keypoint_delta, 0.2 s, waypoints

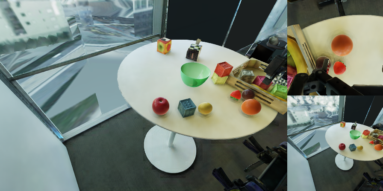R 465 319 380, -1 100 -6, -95 -2 -30, 88. Camera 511, 0 71 70, 100 1 0

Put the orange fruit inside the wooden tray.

R503584505504497506500502519
